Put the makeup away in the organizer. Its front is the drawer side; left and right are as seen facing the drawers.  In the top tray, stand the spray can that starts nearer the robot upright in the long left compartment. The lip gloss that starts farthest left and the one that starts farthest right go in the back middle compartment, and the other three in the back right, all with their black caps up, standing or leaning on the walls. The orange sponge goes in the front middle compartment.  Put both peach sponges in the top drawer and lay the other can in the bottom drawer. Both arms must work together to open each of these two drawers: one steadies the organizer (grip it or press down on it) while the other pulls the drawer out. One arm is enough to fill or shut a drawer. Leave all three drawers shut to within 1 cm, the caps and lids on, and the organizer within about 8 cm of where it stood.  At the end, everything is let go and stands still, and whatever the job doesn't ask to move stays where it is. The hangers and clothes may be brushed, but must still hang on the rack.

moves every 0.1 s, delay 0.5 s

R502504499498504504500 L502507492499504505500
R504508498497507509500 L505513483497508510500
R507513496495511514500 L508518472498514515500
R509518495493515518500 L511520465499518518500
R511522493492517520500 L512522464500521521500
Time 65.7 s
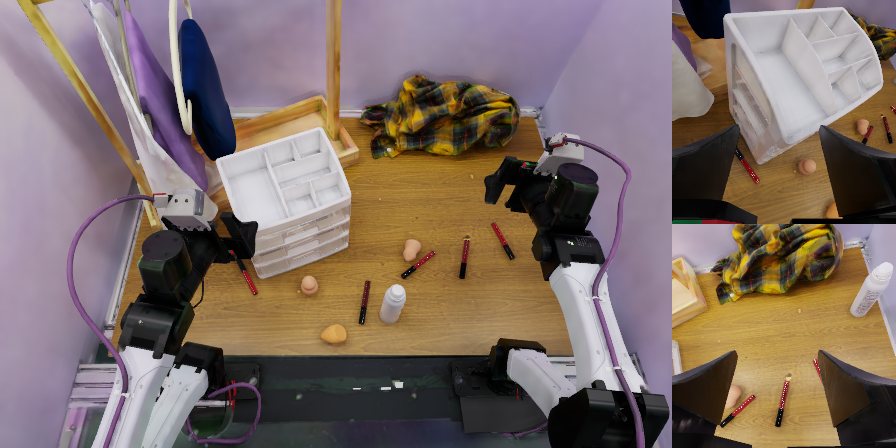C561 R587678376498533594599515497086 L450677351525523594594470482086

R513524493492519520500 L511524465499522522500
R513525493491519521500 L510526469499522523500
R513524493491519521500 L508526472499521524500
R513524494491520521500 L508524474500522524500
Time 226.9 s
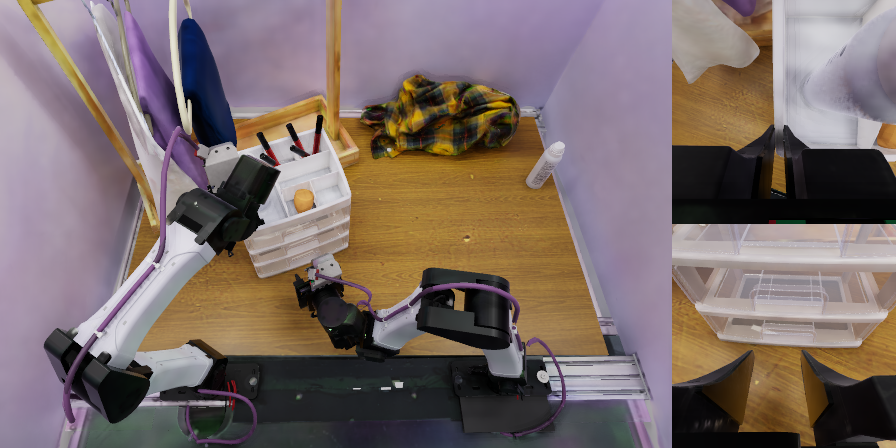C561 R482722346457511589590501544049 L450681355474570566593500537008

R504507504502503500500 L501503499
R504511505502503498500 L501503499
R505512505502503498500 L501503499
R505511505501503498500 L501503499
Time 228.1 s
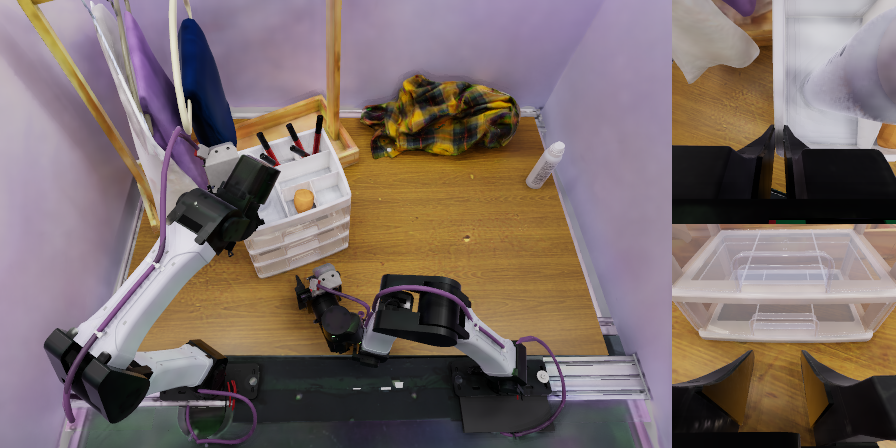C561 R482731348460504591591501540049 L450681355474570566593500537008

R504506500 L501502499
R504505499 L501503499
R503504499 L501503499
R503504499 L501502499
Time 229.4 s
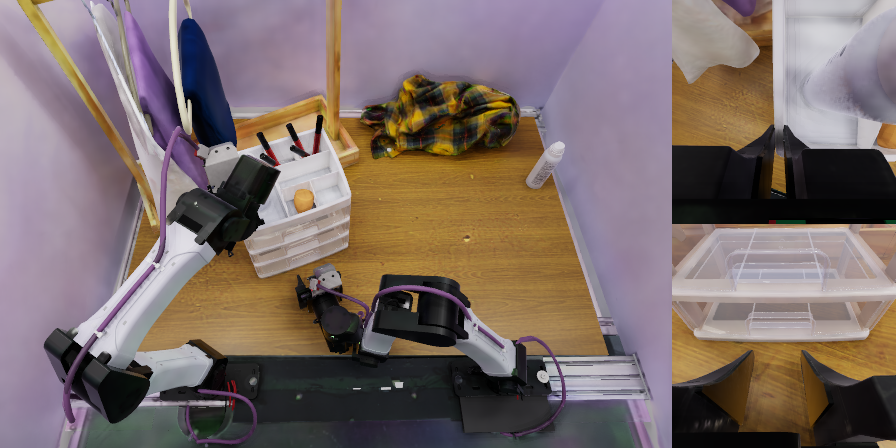C561 R483732349461505592592499539049 L450681355474570566593500537008

R498499504 L501503499
R496500507 L501503499
R495500511 L501503499
R493499512 L501503499
R490497512 L501503499
R487494511501498502500 L501503499
R486494508501497503500 L501503499
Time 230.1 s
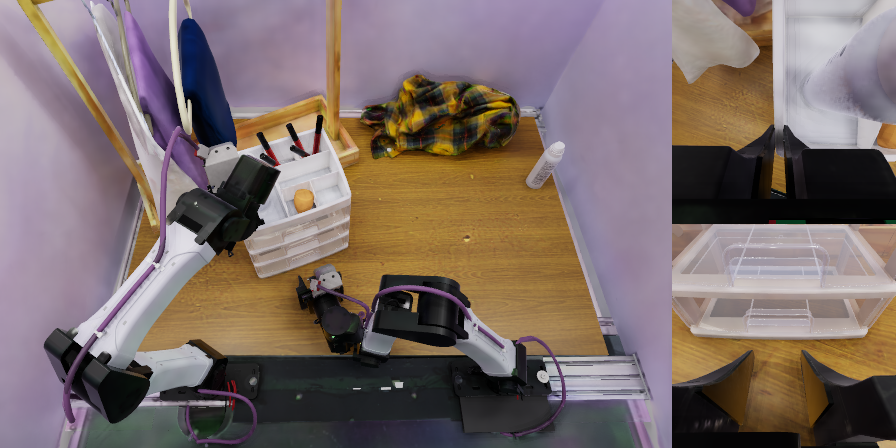C561 R483732349462505592592498538049 L450681355474570566593500537008

R487494508501498503500 L501503499
R488494509501498503500 L501503499
R488493508501499503500 L501503499
R488492506501498503500 L501503499
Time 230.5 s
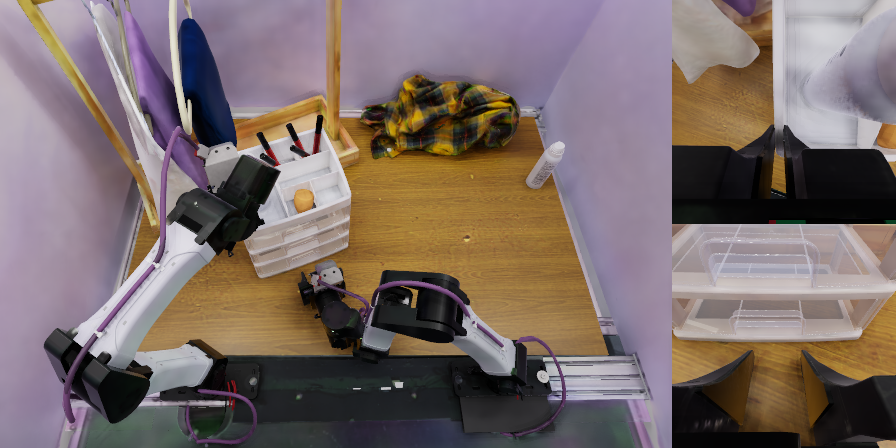C561 R484734352463506593593497537049 L450681355474570566593500537008

R489493504501498503500 L501503499
R489494503501498503500 L501503499
R490494503501498503500 L501503499
R490493503501499503500 L501503499
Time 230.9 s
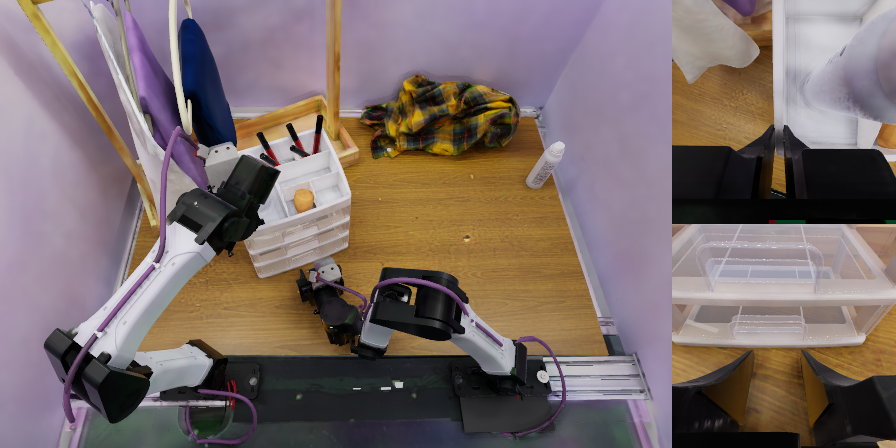C561 R484734354463506593593497537049 L450681355474570566593500537008

R492493502501499503500 L501503499
R494495501 L501503499
R498498500 L501503499
L501502499
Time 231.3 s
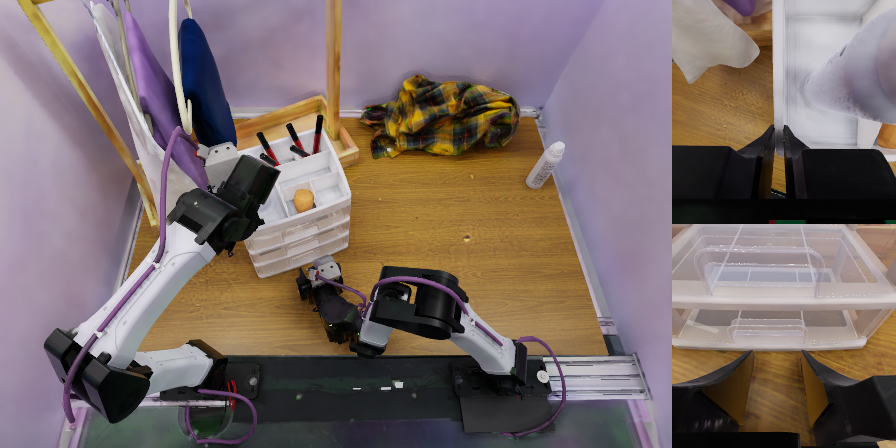C561 R483734354463506593593497537049 L450681355474570566593500537008

L501503499
L501503499
L501502499
L501502499
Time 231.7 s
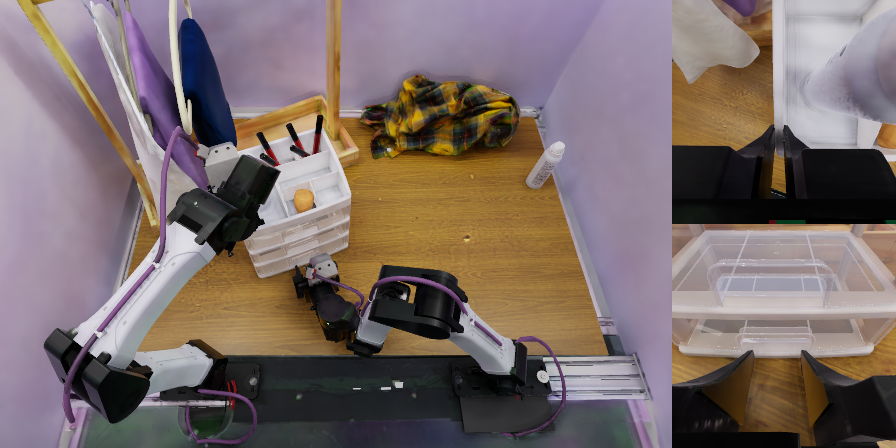C561 R481732355462505592592498538049 L450681355474570566593500537008

R499499502 L501503499
R498499503 L501503499
R497500506 L501503499
R496500507 L501503499
R496502509 L501503499
R496503509 L501502499
R497503507 L501503499
R497503505 L501502499
R498502503 L501503499
R498501501 L501503499
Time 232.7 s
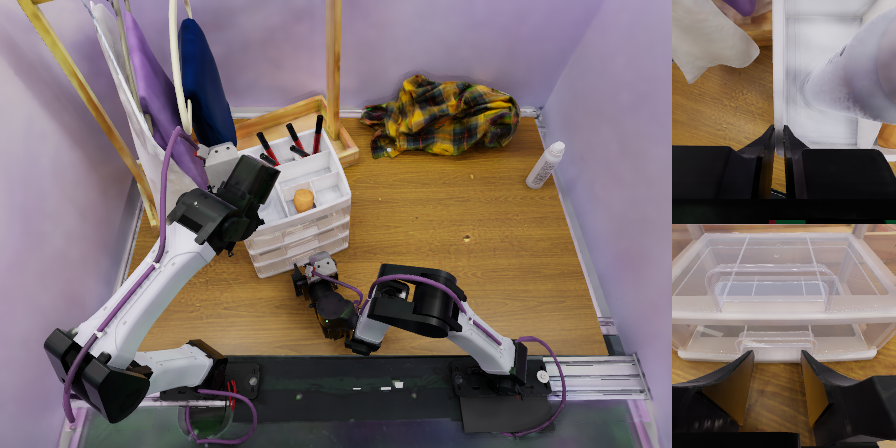C561 R480733357462504593593499538049 L450681355474570566593500537008

L501502499
L501503499
R499501500499499499526 L501503499
R499501500499499499526 L501502499
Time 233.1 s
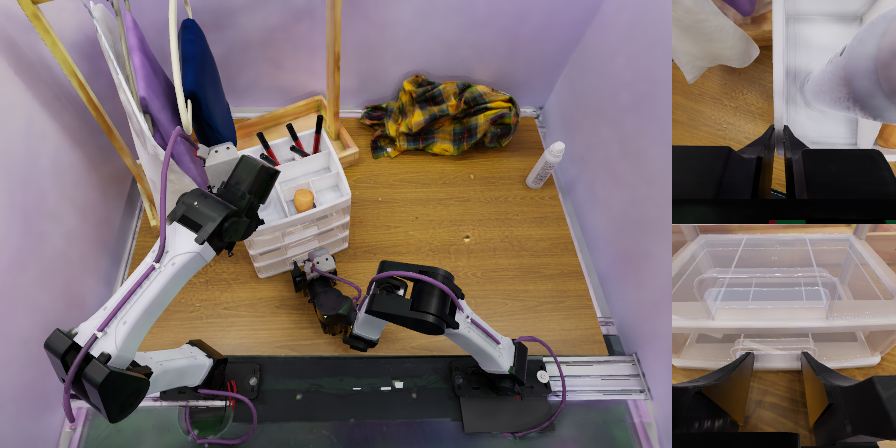C561 R479733359462504593593499538049 L450681355474570566593500537008

R500501500499500499519 L501503499
R501501501499500499510 L501503499
R501501501499500499510 L501503499
R501501501499500499510 L501503499
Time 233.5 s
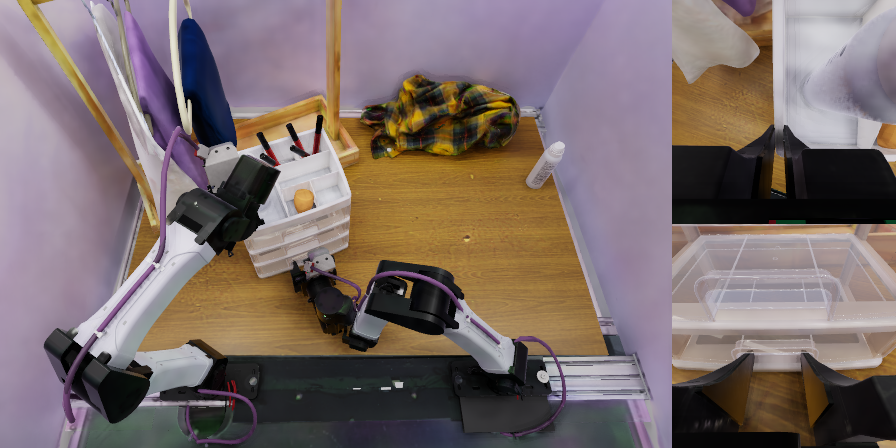C561 R479733359462504592593499538056 L450681355474570566593500537008

R503500498500501500510 L501503499
R506499495500502500510 L501503499
R510499485500503501510 L501503499
R514500475500503501510 L501503499
R521500464500503501510 L501503499
R526500454499503500510 L501503499
R527501450499503500510 L501503499
R527501450499503500510 L501502499
R521500465500503500510 L501503499
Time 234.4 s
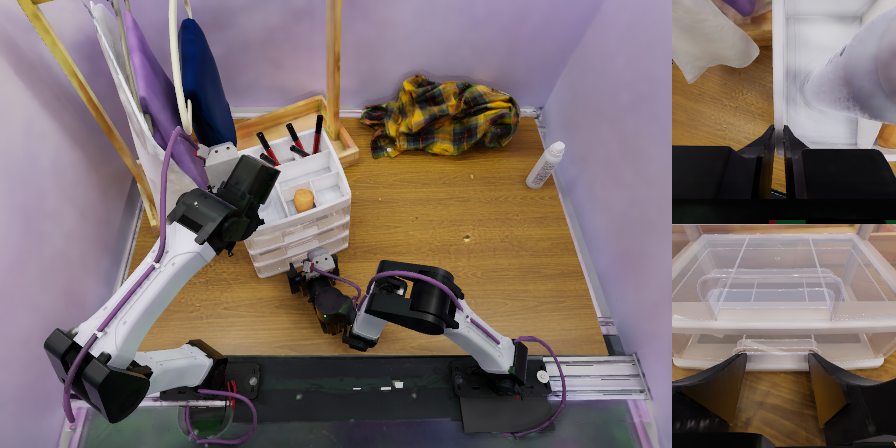C561 R479733358462504592592499538065 L450681355474570566593500537008

R519500468500502500510 L501503499
R518500469500501500510 L501502499
R518500467499500499509 L501503499
R517500467499500499509 L501503499
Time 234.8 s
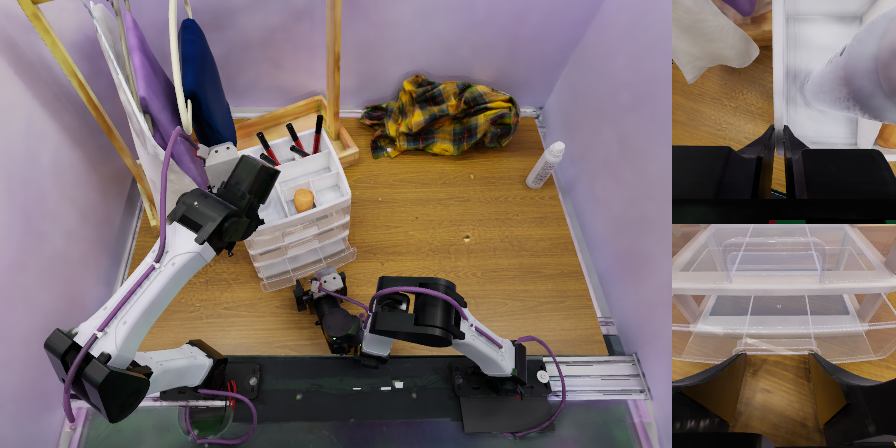C561 R485733345462504592593499538065 L450681355474570566593500537008

R514500474500500499510 L501502499
R512500479500499499510 L501502499
R509499485500499499509 L501503499
R508499489500499500509 L501502499
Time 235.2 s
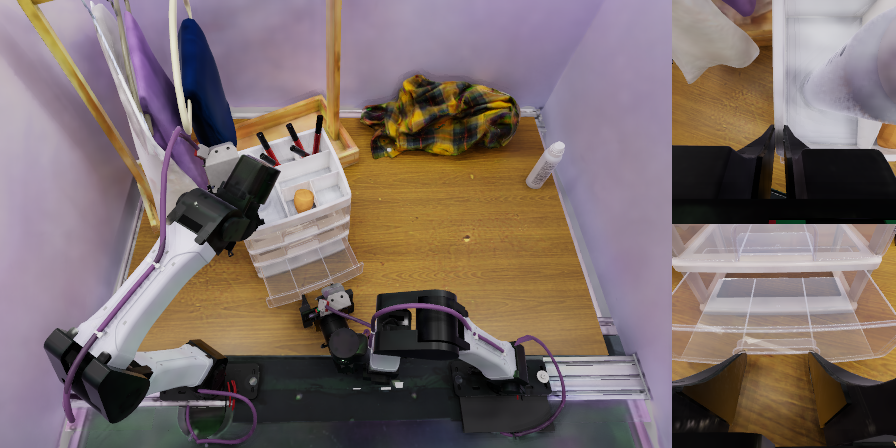C561 R488733336463504593593499537065 L450681355474570566593500537008

R506499492 L501502499
R506499493 L501503499
R506499493 L501502499
R505499493 L501502499
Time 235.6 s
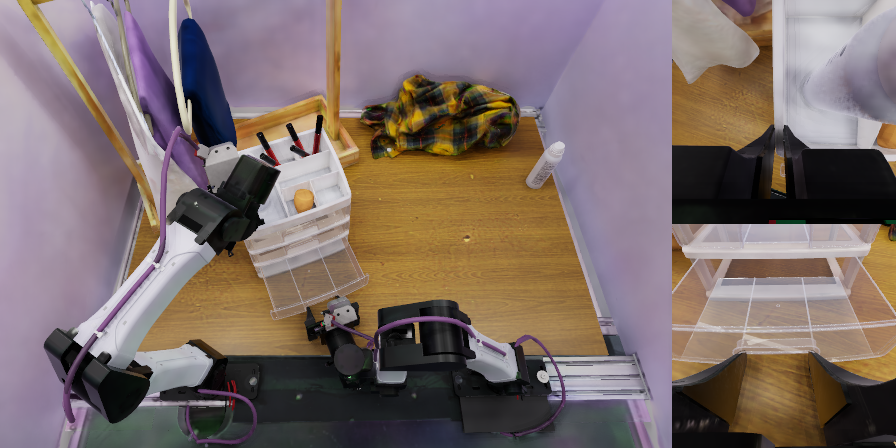C561 R490733331463505593593499537065 L450681355474570566593500537008

R505499494 L501502499
R506499495 L501502499
R507498495500502499500 L501502499
R509496493 L501502499
R511495490500504500500 L501502499
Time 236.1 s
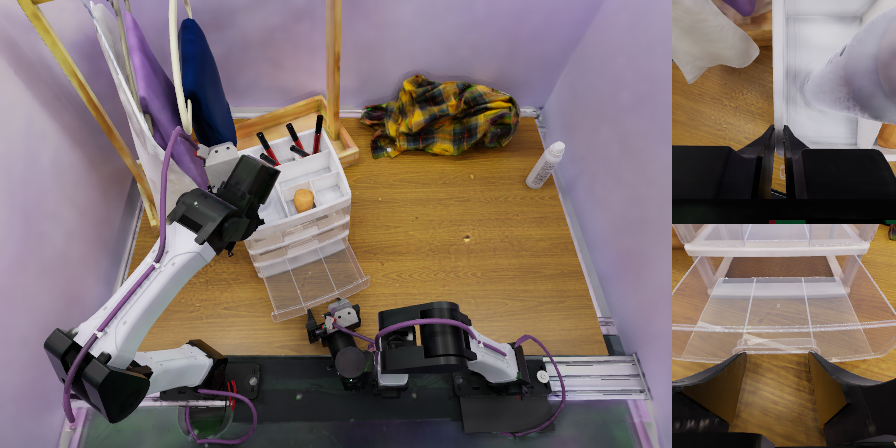C561 R491733330462505592592499538065 L450681355474570566593500537008

R517490487501506500500 L501502499
R522485487501508501496 L501502499
R533475493501510504493 L501502498
R543466497501512505495 L500502498
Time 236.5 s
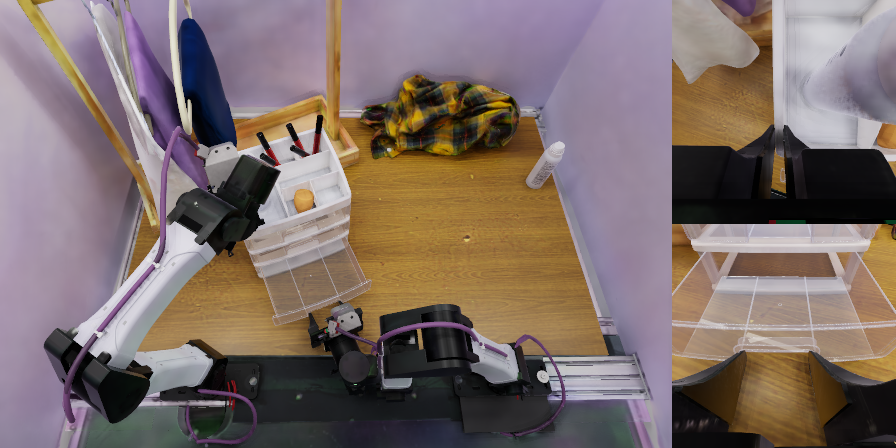C561 R492733328460505592592499540066 L450681355474570566593500537008

R547466505501512506500 L500502498
R545468511501512506500 L500502499
R540476514501511505500 L501502499
R539480520501511504500 L501502499
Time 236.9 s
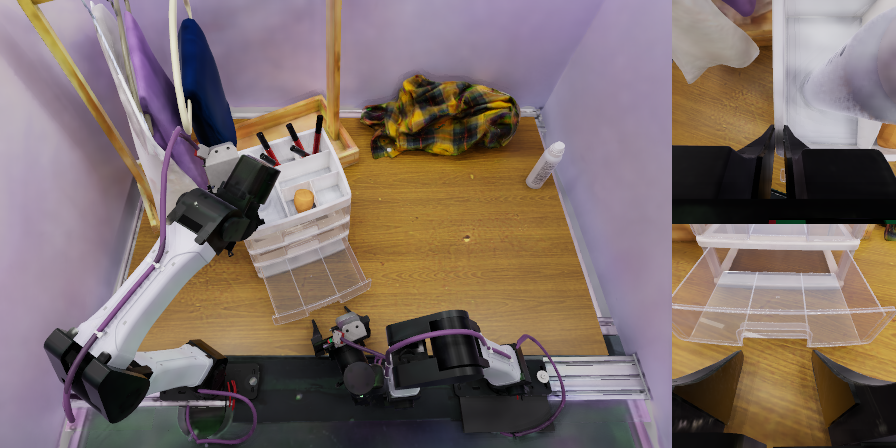C561 R496730322462505592592497538067 L450681355474570566593500537008

R538481525500511504500 L500501498
R537482529500511504500 L500501498
R536485532500510503500 L500501498
R534489532501509501500 L500502498
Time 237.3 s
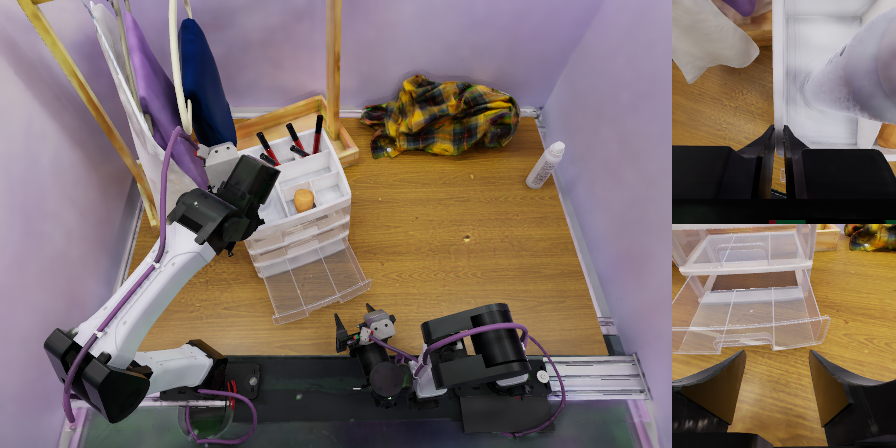C561 R510720323469502595595501531067 L450681355474570566593500537008

R532493533501507499500 L500502498
R529495534501506498511 L500502498
R527493534501504499511 L501502499
R526493534501503499508 L501502499
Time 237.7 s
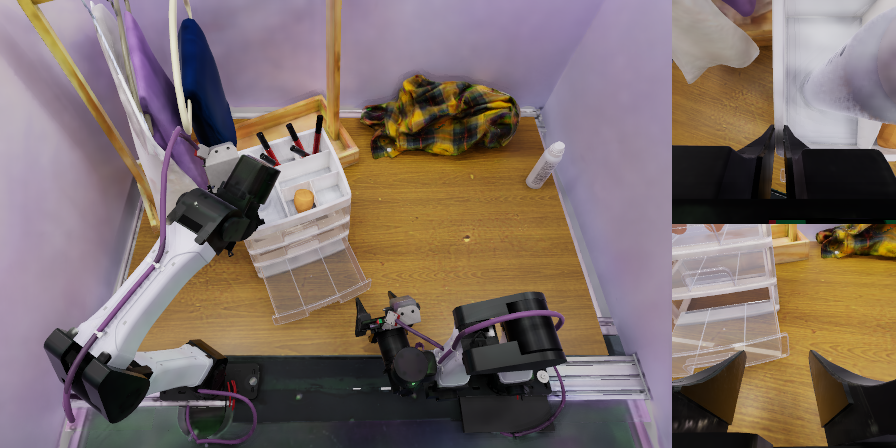C561 R521714330479501598598507521067 L450681355474570566593500537008

R527497534501502497500 L500502499
R526499534501502496500 L500501498
R526501534501501496500 L500501498
R514501523501499496500 L500501498
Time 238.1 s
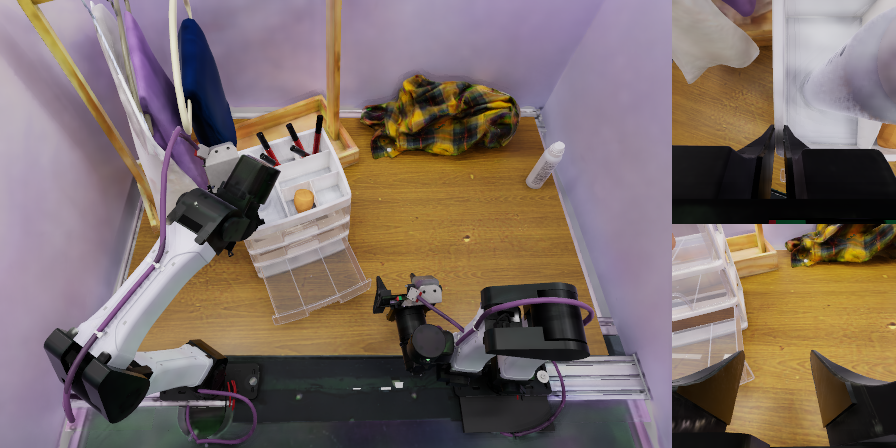C561 R533712341490501599599508510077 L450681355474570566593500537008

R515500522501498497500 L500502498
R517498523501498497500 L500502499
R526498530501500498500 L500502498
R519497523 L501502499
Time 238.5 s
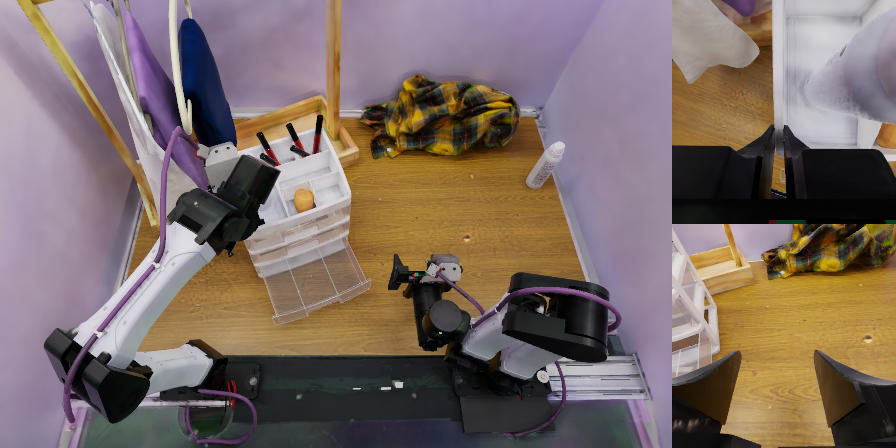C561 R544711352498500600600507502077 L450681355474570566593500537008

R516499522501498498500 L500502498
R518501522500497497500 L500502499
R528501528500499497500 L500501498
R522501522 L500502499
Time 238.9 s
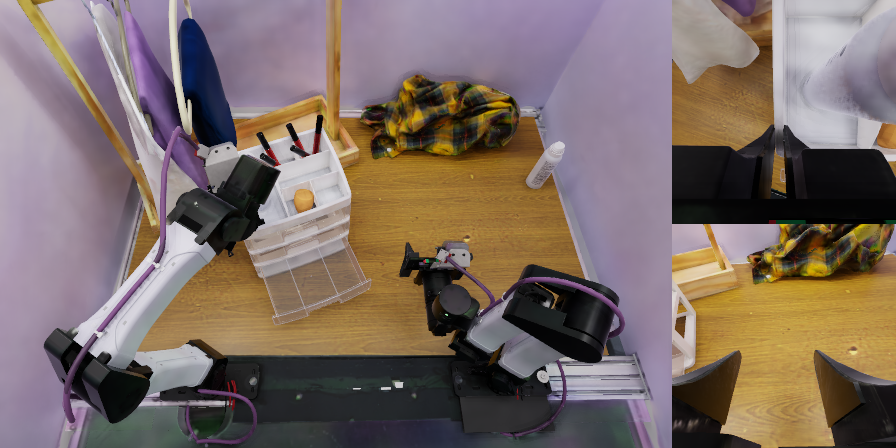C561 R553711359502500600600505498077 L450681355474570566593500537008

R518501520500497498500 L500502498
R519501522500496498500 L500502498
R528501527500498498500 L500502498
R522501523 L501502499
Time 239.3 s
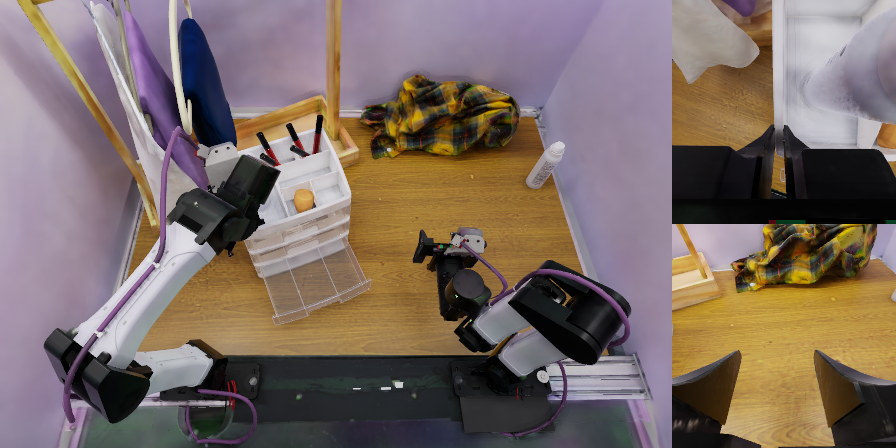C561 R562711366506499600600504494077 L450681355474570566593500537008

R518499523501497498500 L501502499
R520495526502497499500 L500502499
R530493531503499499500 L500501498
R526491528504499499500 L500501498
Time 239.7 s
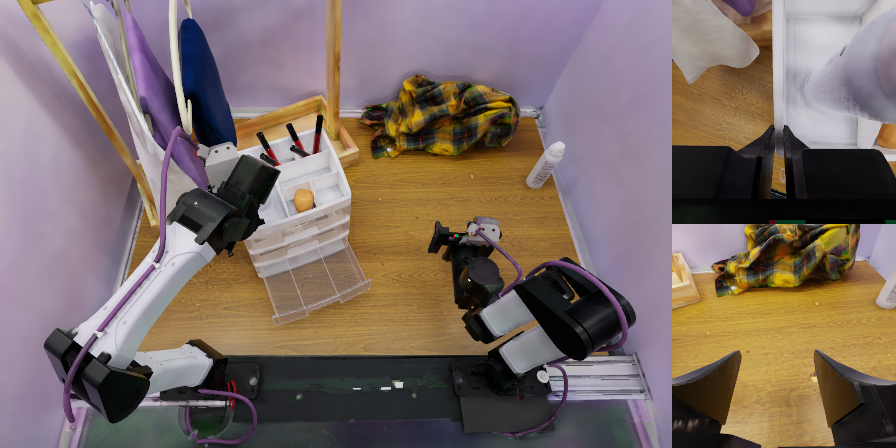C561 R572712371508501600600502492077 L450681355474570566593500537008

R524493526503497499500 L500501498
R525494526503497499500 L500502498
R534494528504498499500 L500502498
R529494526504499499500 L500502499
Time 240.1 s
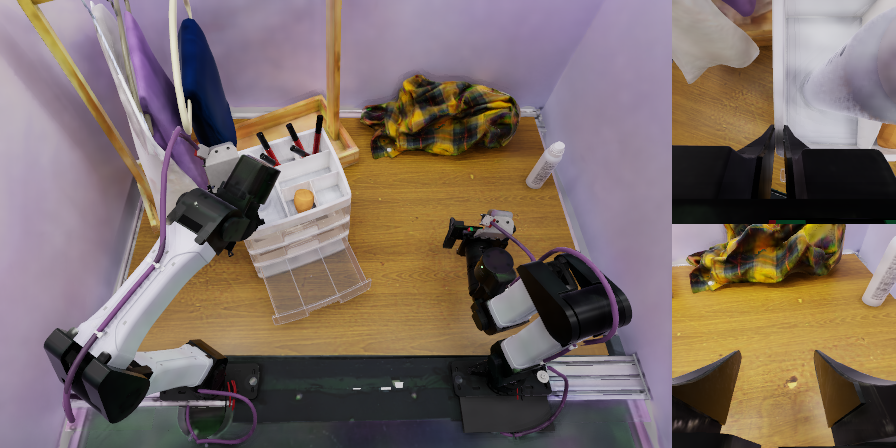C561 R581715376511504599599501489077 L450681355474570566593500537008

R528494525504497499500 L501502499
R530491525505496499500 L500502499
R537491528505497498500 L500501498
R533493524505498498500 L500501498
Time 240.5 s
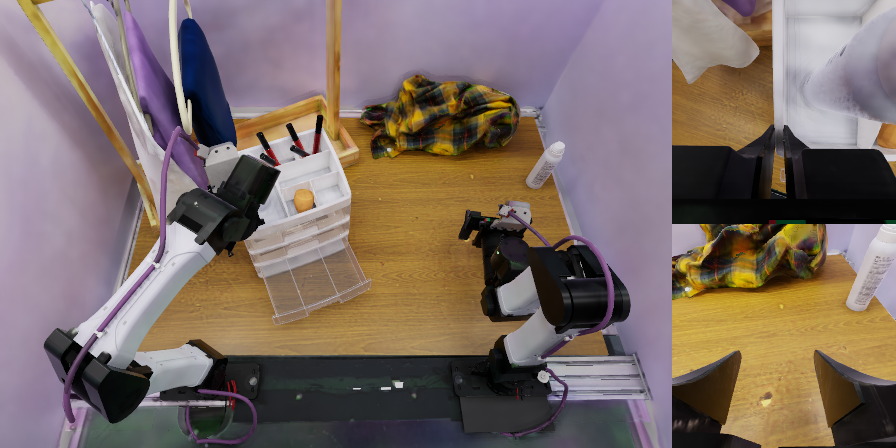C561 R591716381513506599599502487077 L450681355474570566593500537008

R530495524504496498500 L500501498
R532496524504496498500 L500502498
R539495527505496497500 L501502499
R535494522505498497500 L500502499
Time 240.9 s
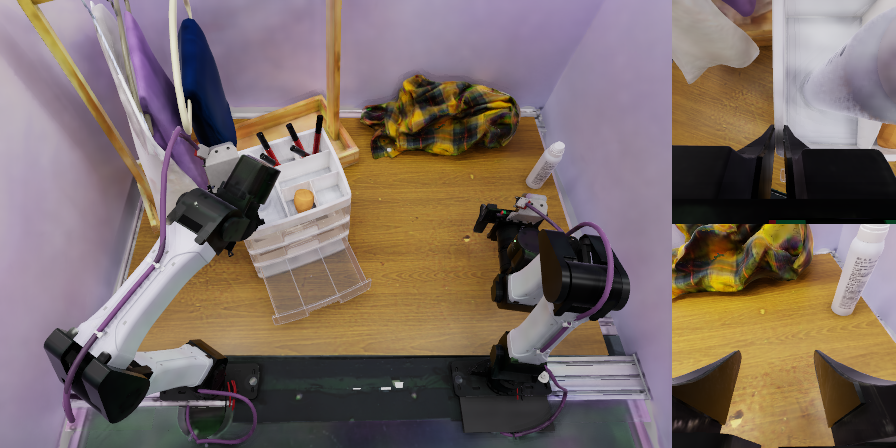C561 R602717386515506599599502485077 L450681355474570566593500537008

R531497522504496497500 L500502499
R527497522504495496500 L500501498
R529496524504496496500 L500501498
R530497521504497496500 L500502498
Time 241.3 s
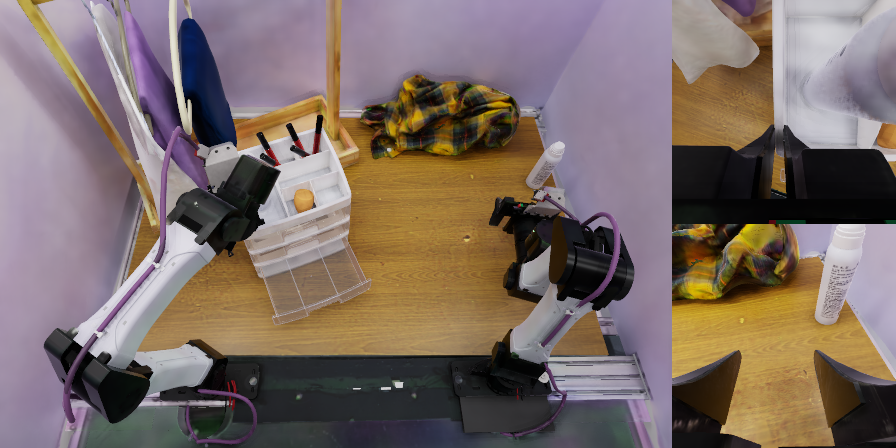C561 R612718391514505599599503486077 L450681355474570566593500537008

R524497517504497496500 L500502498
R520497515504497496500 L500502498
R518497513503498496500 L500502499
R516495512503498496500 L501502499
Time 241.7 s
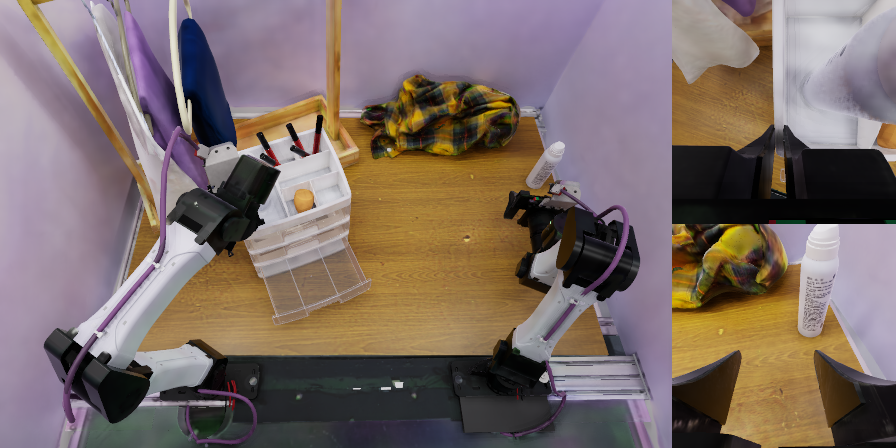C561 R621720397512504599599503487077 L450681355474570566593500537008

R516494511504499496500 L500502499
R517495511504499496500 L500502498
R517497510503499497500 L500501498
R518496511504499496500 L500501498
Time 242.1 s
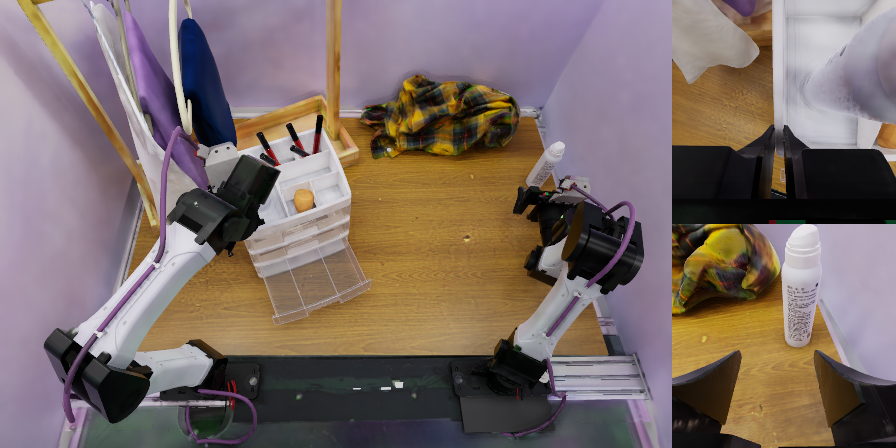C561 R625721400511503599599503489077 L450681355474570566593500537008

R515494509504500496500 L500502499
R512495508503500496500 L500502499
R510494506503500497500 L500502498
R510493505503500497500 L500502498
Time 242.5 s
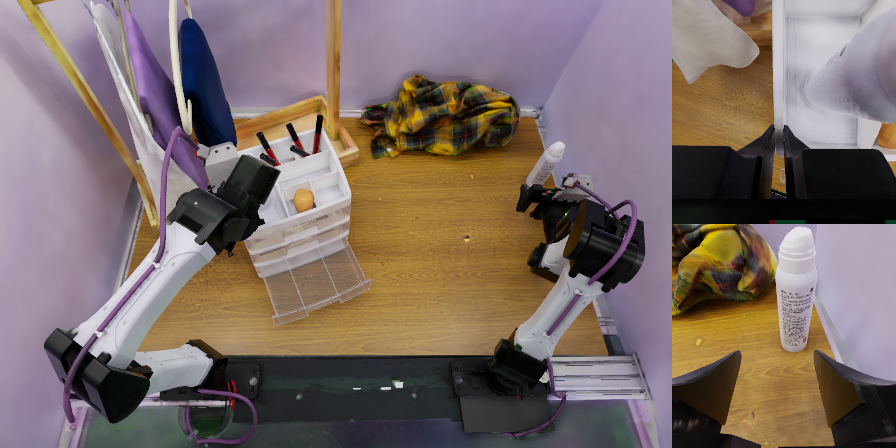C561 R627721402509503600600502490077 L450681355474570566593500537008

R510493506503500497500 L500502498
R510492506504500496500 L501502499
R509494505503500497500 L501502499
R506497502502500498500 L500502499
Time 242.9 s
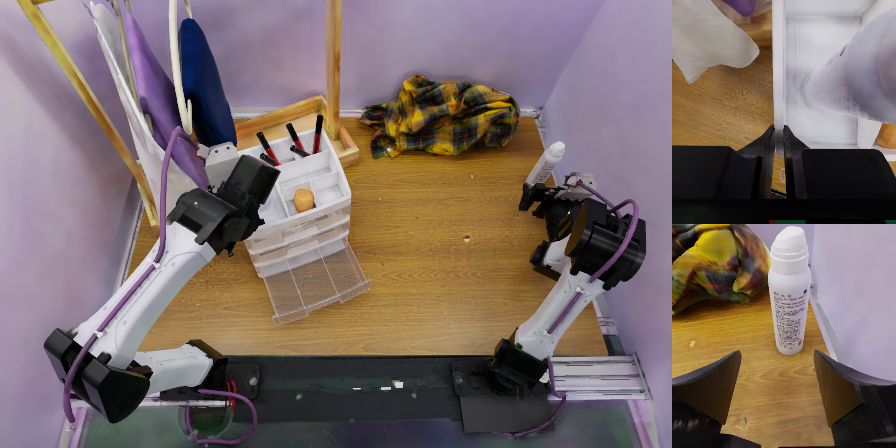C561 R629721403509503600600502491077 L450681355474570566593500537008

R502497500 L500501498
R501495501 L500501498
R500495501 L500501498
R500496501 L500502498
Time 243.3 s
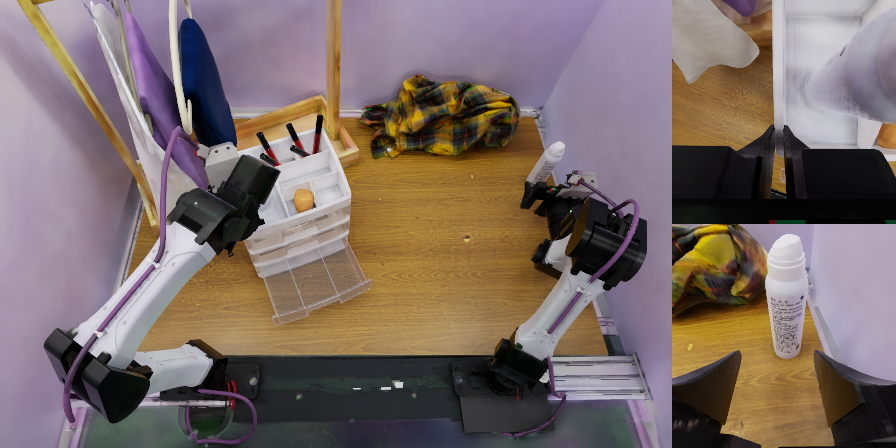C561 R631720404509501600600501491077 L450681355474570566593500537008

R500498500 L500502498
L500502499
L500502499
L501502499
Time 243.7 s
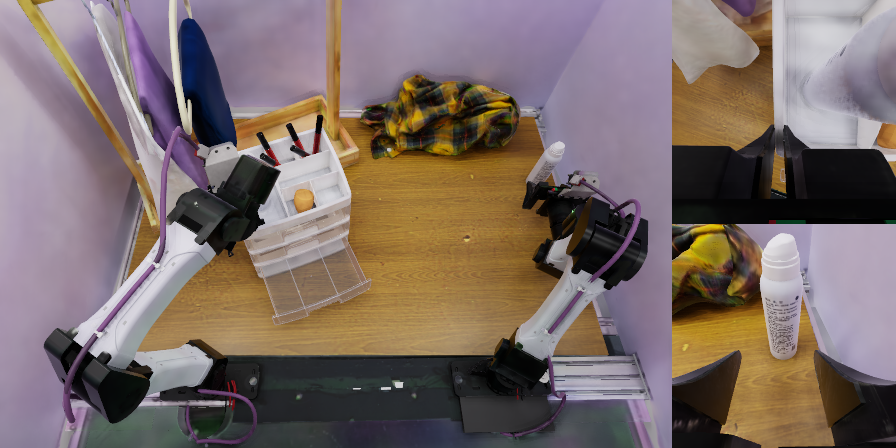C561 R631720404509500600600500491077 L450681355474570566593500537008

L500502498
L500501498
R502503504 L500501498500500500520
R503505507499502501500 L500502499499500500520
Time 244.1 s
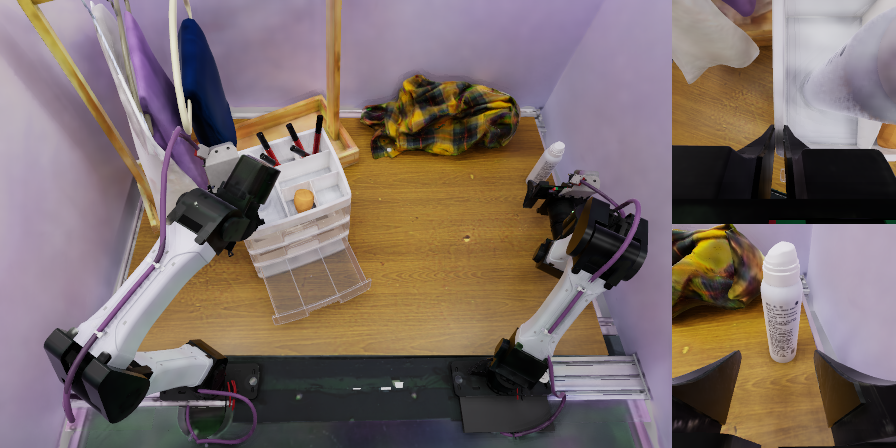C561 R631719404509499600600499491077 L450681355474570566593500537008

R505505515 L500502499499500500518
R505504520 L499492501
R506503525 L497485495502499500500
R503506527497502502500 L495482491501498501500
R500509525496501502500 L496472489
R500511523496501503500 L496463489
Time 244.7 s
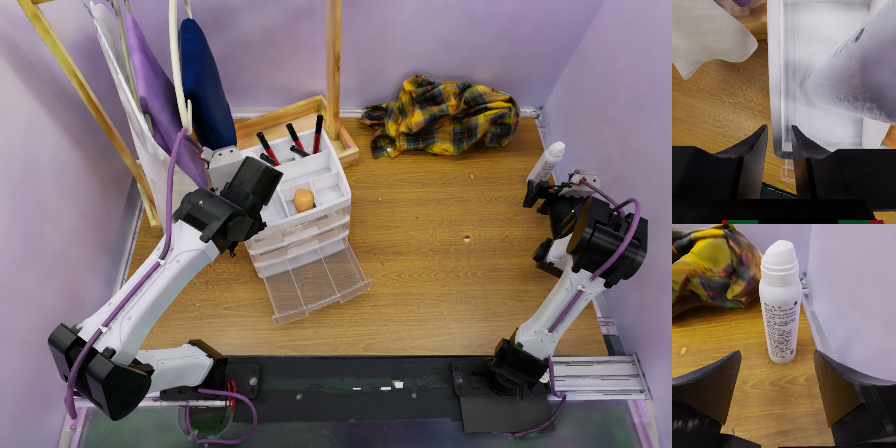C561 R632720405509499600600499491077 L451685355474573563593502537027

R500512519496501503500 L498457491502500501500
R500512516496502502500 L498455492503500501500
R499510513496502502482 L490461488503500501500
R499508511497502502482 L484465484504500500500
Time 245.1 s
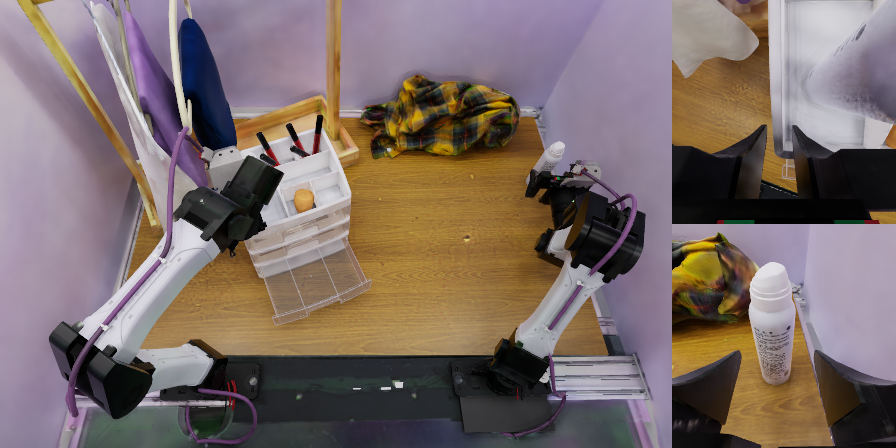C561 R634718413509496599600498491077 L450683353473574562593503538027

R499507507497501502487 L472473478504499500540
R499507504497501502500 L465476473505499500540
R498508502496501502500 L459478471506499500540
R498508502496501502500 L458483470505500500520
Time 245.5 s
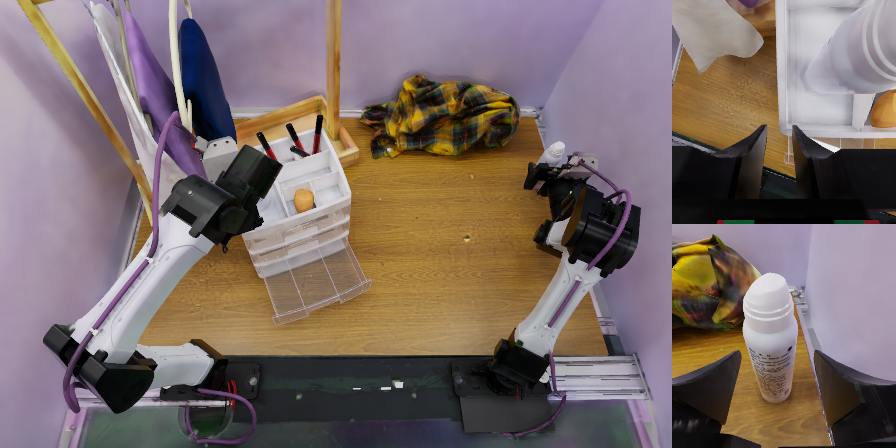C561 R635719419509496600600498491073 L451673351475574562593502536027

R498507502497501502468 L460492470502501502516
R498505502498501501468 L463497472500502503507
R499503501499501501477 L471499478499503503500
R500502500499501501486 L477498483500503503500
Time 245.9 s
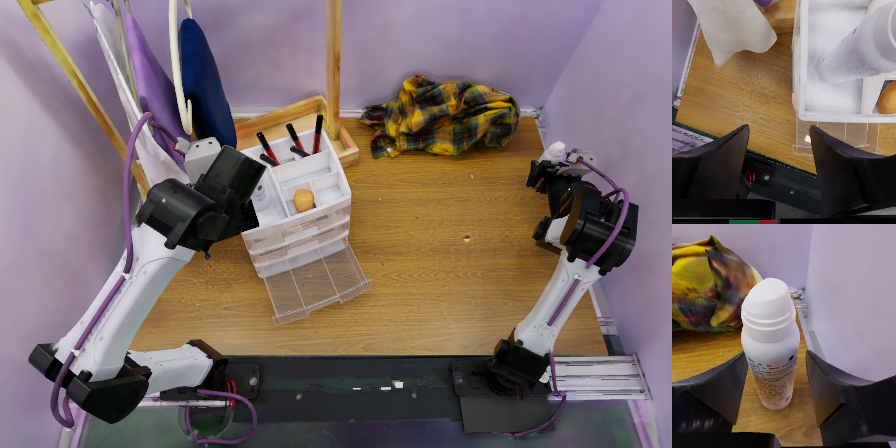C561 R635719420509496600600498491060 L444667343475573563593499537069

R500502500499500501486 L488497491500503503500
R500502500499500501486 L495497497501504503500
R499500498497500501490 L499497502501503502500
R498498496495499501490 L499497503502502502500
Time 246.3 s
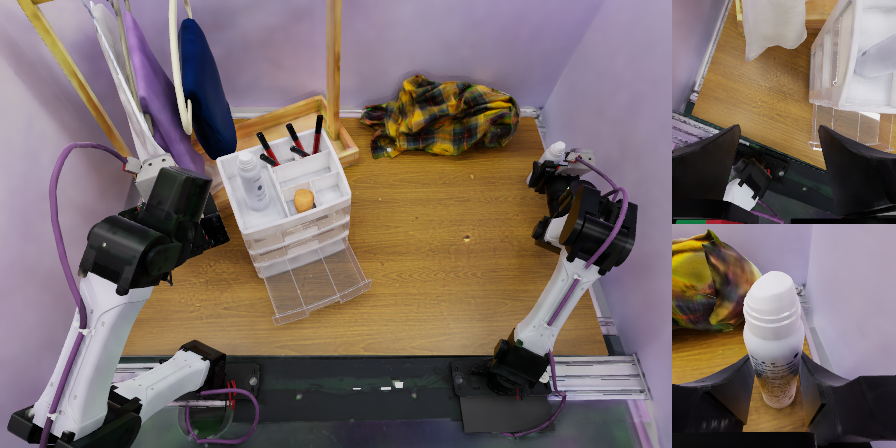C561 R635720420510498599599499490043 L431665334473572564592498540084

R494489491493498499490 L498496503502502502500
R491481487490497497490 L498496504502501502500
R481473481489495492490 L498496504
R471465476489492488490 L498496504
